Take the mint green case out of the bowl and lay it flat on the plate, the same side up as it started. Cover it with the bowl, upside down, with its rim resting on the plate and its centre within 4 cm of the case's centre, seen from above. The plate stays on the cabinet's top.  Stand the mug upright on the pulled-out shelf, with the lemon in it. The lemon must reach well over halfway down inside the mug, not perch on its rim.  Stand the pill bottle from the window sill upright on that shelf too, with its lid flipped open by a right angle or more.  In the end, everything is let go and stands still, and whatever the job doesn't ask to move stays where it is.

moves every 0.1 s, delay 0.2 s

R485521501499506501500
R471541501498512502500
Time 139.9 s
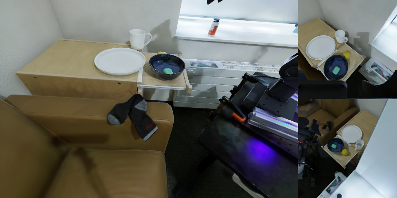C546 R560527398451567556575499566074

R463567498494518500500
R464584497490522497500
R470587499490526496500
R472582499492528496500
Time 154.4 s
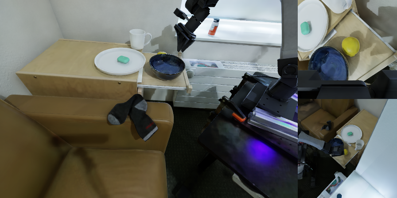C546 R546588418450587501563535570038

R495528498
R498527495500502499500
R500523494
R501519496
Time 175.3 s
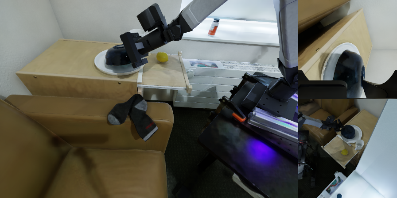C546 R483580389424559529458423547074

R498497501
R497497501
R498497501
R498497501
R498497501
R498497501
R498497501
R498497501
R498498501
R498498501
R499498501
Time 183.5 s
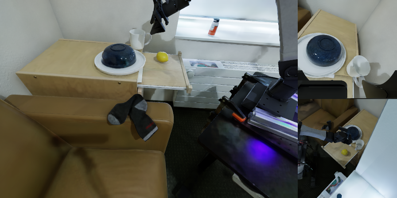C546 R507566436418554519501468595074

R511525522478505504500
R506521512482503502500
R502519498486500500500
R499518494490499499500
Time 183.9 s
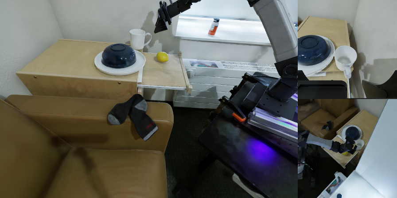C546 R513571453416552517513489599074

R502519493492499499500
R502519494493500498500
R502519496494500498500
R502519496495500498500
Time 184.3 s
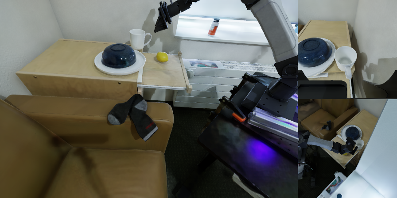C546 R513571453415551513512495599074

R503517498496500498500
R502512498497500499500
R501505499
R499498501
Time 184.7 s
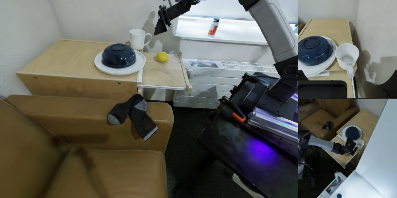C546 R513576451416553511512499599074

R499496501
R499497502
R499497502
R499497502
R499497502
R499497502
R499498501
hold
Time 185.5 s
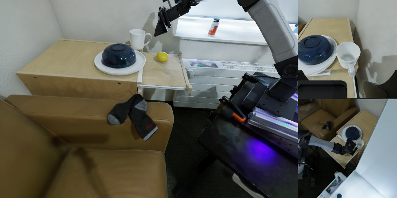C546 R513576451416553510512500599074

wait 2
R489508502501502500493
R477516503501503500493
R473522504501504500500
R471528501500504499500
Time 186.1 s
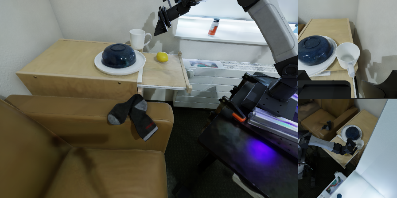C546 R512576452416553511512500599067

R477526500499503498500
R483521504500503498500
R490513507501504499500
R495509506501503498500
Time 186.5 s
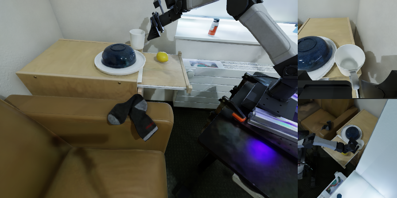C546 R503584451416552511513500599068

R499507505501503498500
R501506505501503498500
R503508502500502498494
R503508502499502498494
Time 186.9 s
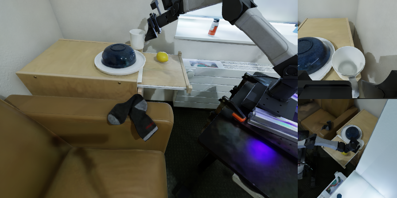C546 R500585452415552512514499599068

R503508501
R503508501
R502507501
R502507501
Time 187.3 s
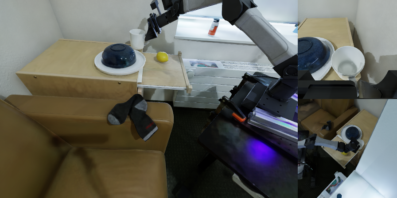C546 R500585452416552513514499599062

R502505500
R501502500500501499460
R500498500500500500460
R500497500500500500460
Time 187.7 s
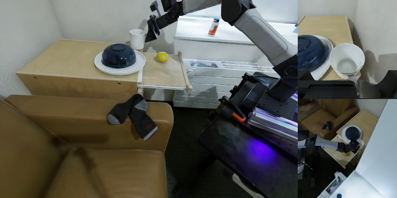C546 R501587452417553514516499599055

R500497499500500500473
R500497499500500500486
R500497499500500500486
R500498500500500500486
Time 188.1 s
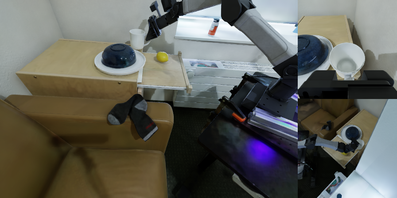C546 R501587453417554514516499599015

R499472501503499503490
R499447501506499506490
R498425502509499508490
R497403503512498511490
R501399501515499513490
R507401497516500515490
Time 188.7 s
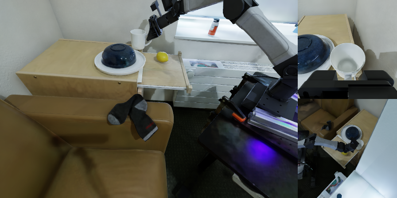C546 R503585451418555513516501599014

R518414487515502514490
R523427486514504514490
R528434480514506513490
R528435475515507513490
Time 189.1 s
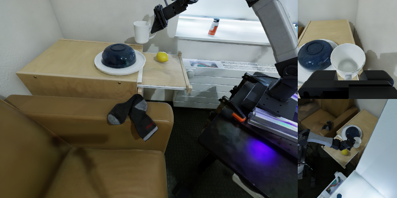C546 R509573443417554515518500598014

R523435468517508515490
R516434465518508517490
R506443461518509518490
R496455455517509518490
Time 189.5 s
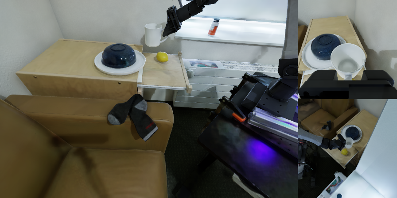C546 R524570428420556521527502596014

R487467450515509518490
R483475448513509518490
R477479451511510519490
R473478455510512520490
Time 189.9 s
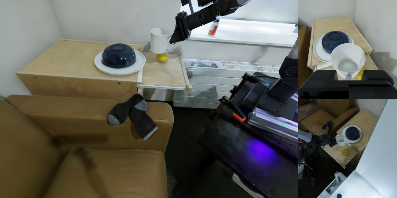C546 R530572407421554529534499594014

R470480466510512521490
R470482475510512521490
R474486496510510520490
R478494510509509518490
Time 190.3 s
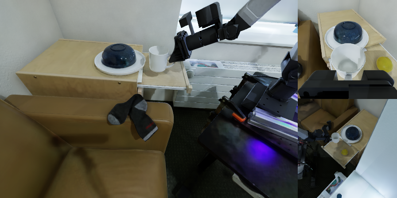C546 R528582384423555533539500592014

R486500517507507514490
R488502515506505512490
R489495510505502510490
R490490509505502509490
